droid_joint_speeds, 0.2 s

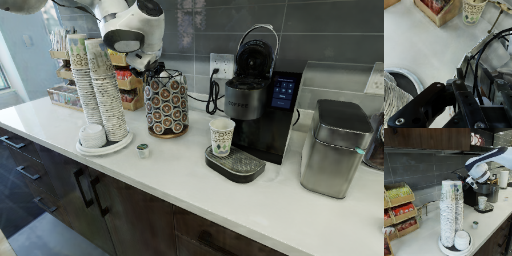R joints 5 16 -7 -97 52 129 93, 734 98 255, 39 59 -71, 83 -55 0, 28. Camera 167 -546 460, 71 52 -47, 58 -81 -2

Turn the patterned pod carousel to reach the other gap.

[-0.19, 0.12, 0.00, 0.22, -0.01, -0.51, -0.36, 1.00]
